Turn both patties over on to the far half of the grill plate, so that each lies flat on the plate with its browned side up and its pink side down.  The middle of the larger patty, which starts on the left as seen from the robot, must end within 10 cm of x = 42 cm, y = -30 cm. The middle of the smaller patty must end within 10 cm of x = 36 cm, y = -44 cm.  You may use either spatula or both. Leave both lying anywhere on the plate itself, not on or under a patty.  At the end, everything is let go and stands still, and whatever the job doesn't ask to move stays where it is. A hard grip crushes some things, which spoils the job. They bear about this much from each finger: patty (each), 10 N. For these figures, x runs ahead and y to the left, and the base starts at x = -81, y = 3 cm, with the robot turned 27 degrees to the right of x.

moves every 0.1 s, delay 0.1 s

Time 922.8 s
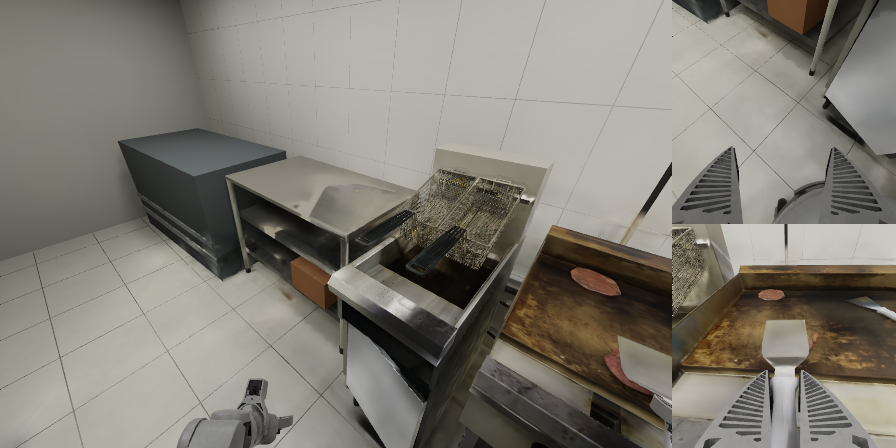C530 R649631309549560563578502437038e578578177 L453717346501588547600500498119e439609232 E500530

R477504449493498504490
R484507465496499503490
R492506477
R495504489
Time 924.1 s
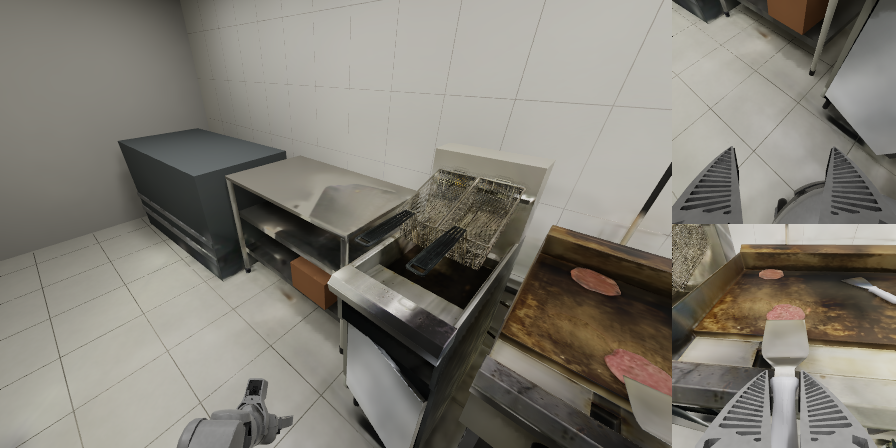C530 R640633291545567560579502439038e568561166 L453717346501588547600500498119e439609232 E500530

R495506506496503504490
R490512511492506506490
R492513516495502503490
R498511514
R503513506
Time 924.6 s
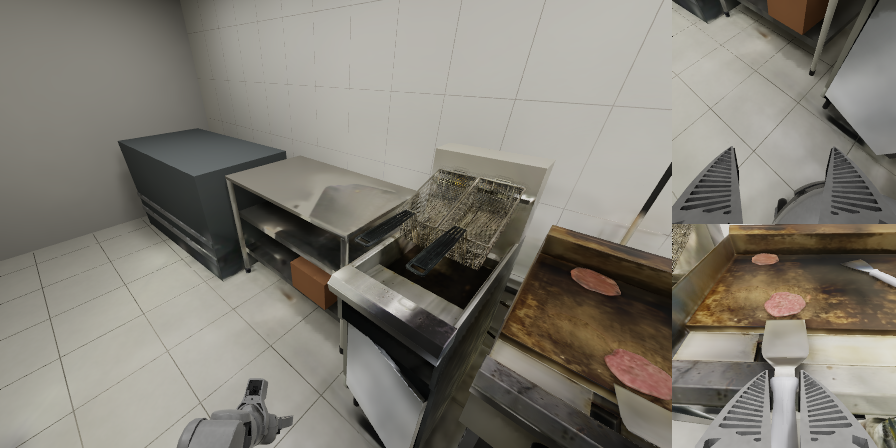C530 R638638294544573552575502434038e575570171 L453717346501588547600500498119e439609232 E500530

R503510506
R506505509
R508501512
R512499516
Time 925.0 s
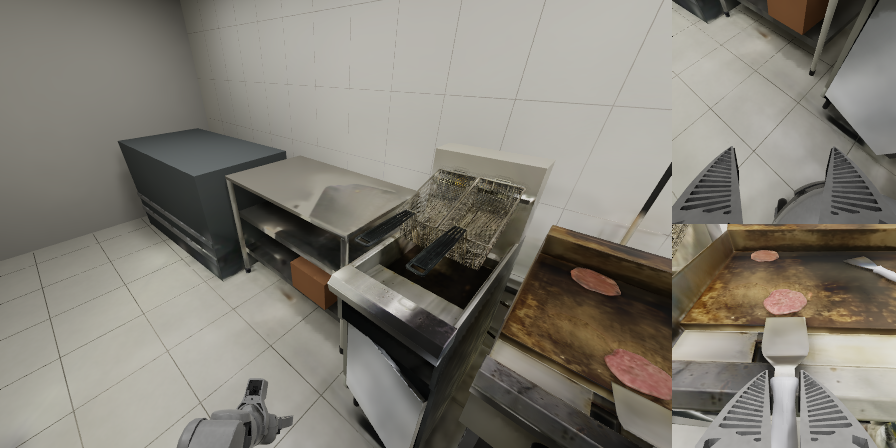C530 R640641296544573552575502434038e577573173 L453717346501588547600500498119e439609232 E500530

R514500520
R515500527501502499490
R516499531502503498490
R516497537503504498490
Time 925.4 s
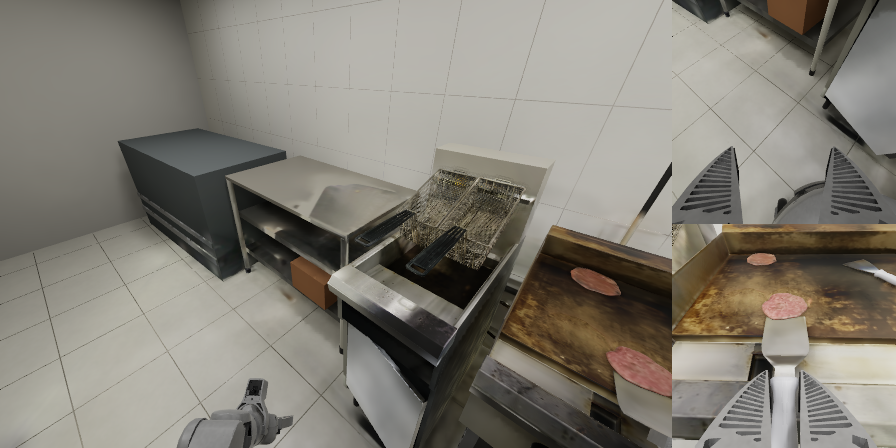C530 R646642304546573551574501433038e584580181 L453717346501588547600500498119e439609232 E500530

R519496539503504497490
R525494542504504497490
R532492542505505496490
R537493540505505496490
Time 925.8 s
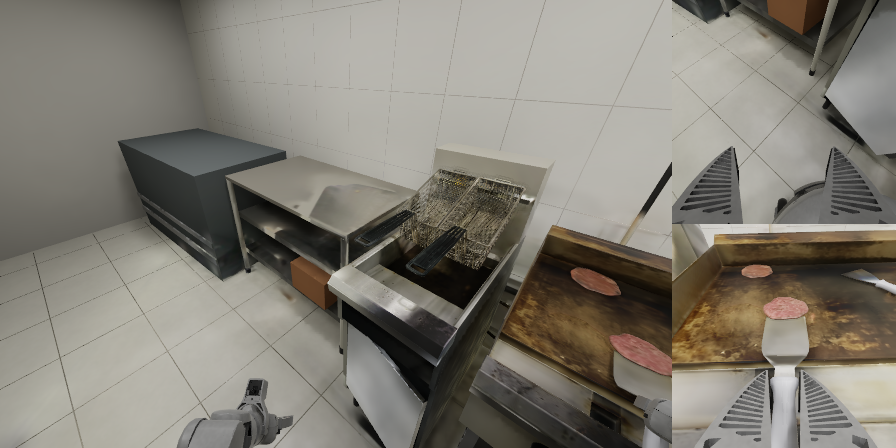C530 R654642317551570551570501428038e591590195 L453717346501588547600500498119e439609232 E500530

R539495538504505496490e509520542
R544494535503503497490e514515543
R544493534
R548493532
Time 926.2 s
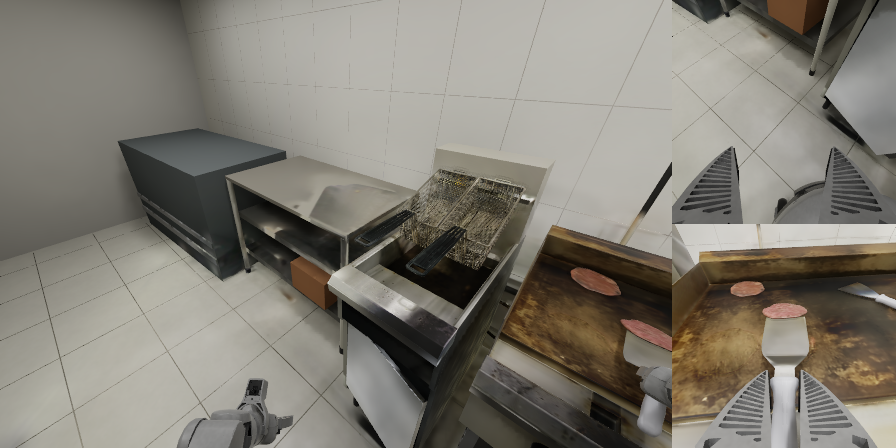C530 R670641330556566550565502424038e596596210 L453717346501588547600500498119e439609232 E500530

R547495531
R548495531
R549495531
R547495531
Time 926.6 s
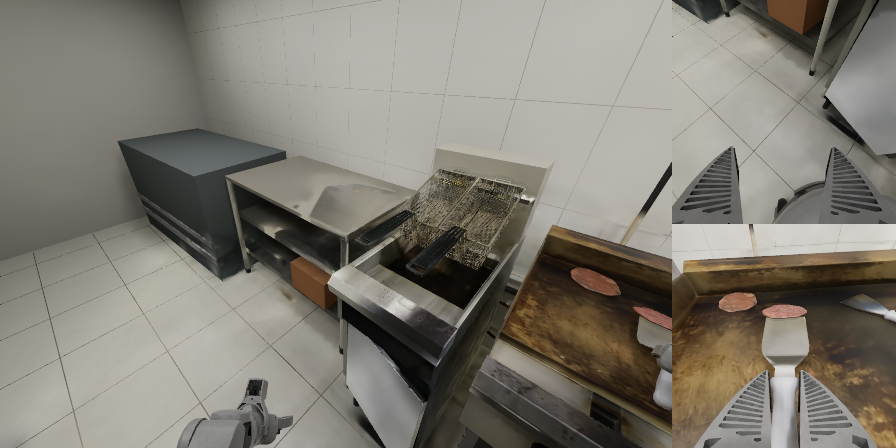C530 R688641342556565551565502424037e606594224 L453717346501588547600500498119e439609232 E500530

R548494531
R547495525e518486537
R546494520501499498490
R536484517502498498490
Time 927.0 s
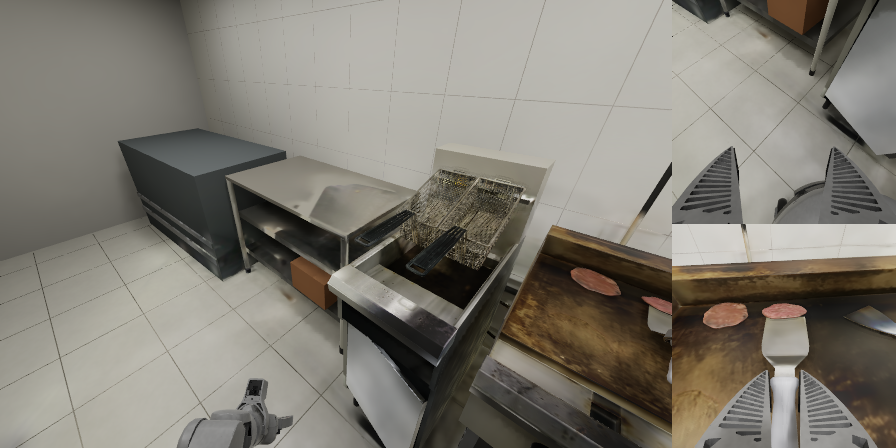C530 R706642351556565551566502425037e615589238 L453717346501588547600500498119e439609232 E500530

R529472516502497498490
R526466517502496498490
R526467516501496498490
R526469517500496499490
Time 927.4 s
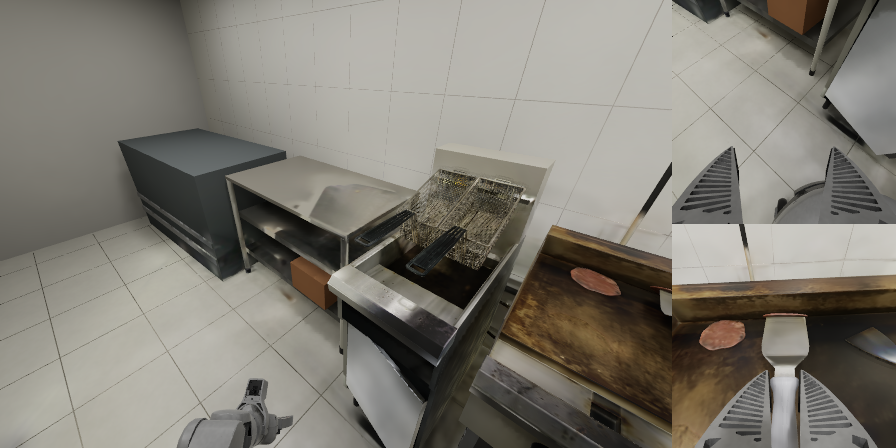C530 R717633357555563555569503428037e621582246 L453717346501588547600500498119e439609232 E500530

R527470518500496499490
R526475518500497499490
R524479517
R516482512
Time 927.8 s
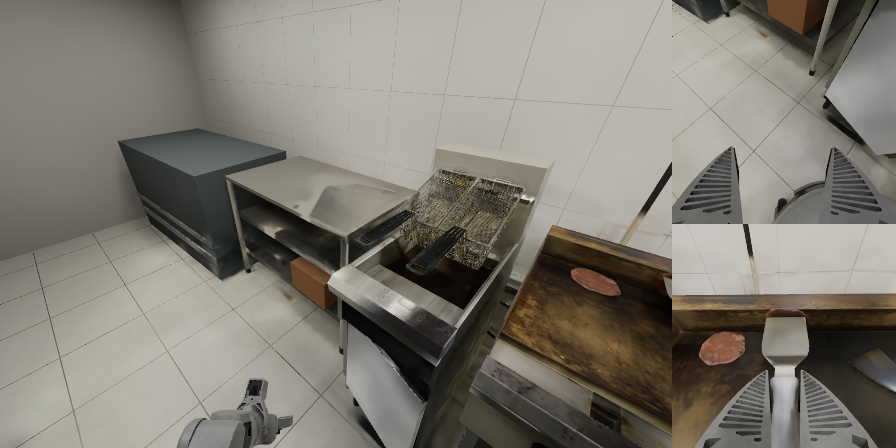C530 R726627363552564556573501432037e625573255 L453717346501588547600500498119e439609232 E500530

R509484507
R502494503
R501498501
hold
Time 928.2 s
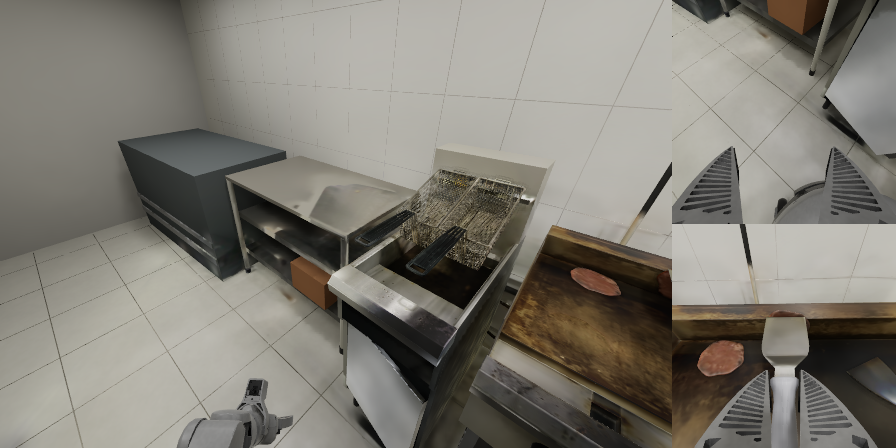C530 R729623365552563557573502431037e626570259 L453717346501588547600500498119e439609232 E500530

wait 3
R503499504501500500490
R507497507501500501490
R509496509
R510493510
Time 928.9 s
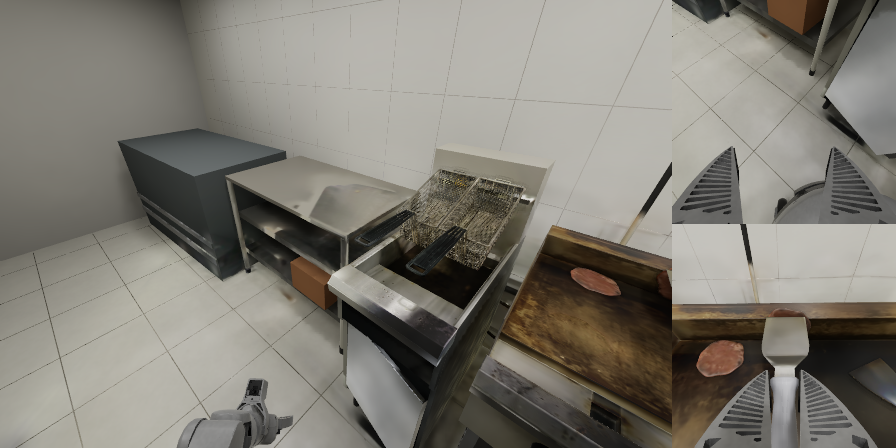C530 R730624367552564557573502432037e626569262 L453717346501588547600500498119e439609232 E500530

R509497510
R508500510
R505503508
R502505506
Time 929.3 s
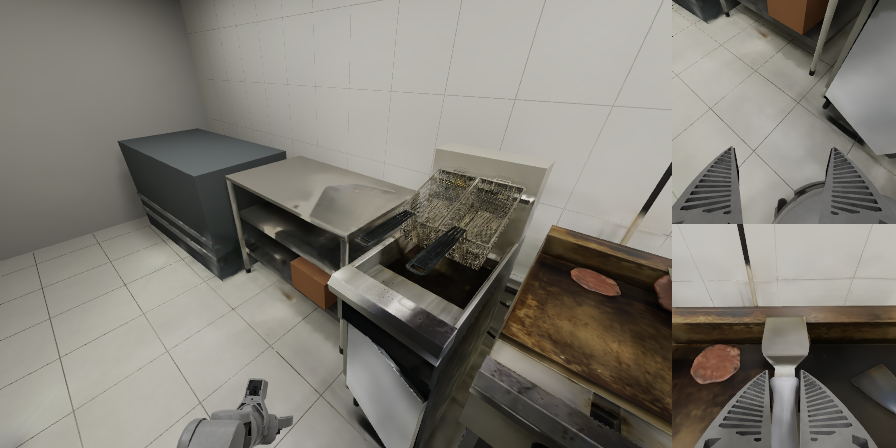C530 R734624369552563557573502432037e625567268 L453717346501588547600500498119e439609232 E500530

R497510500
R492515495
R490519492
R490522490
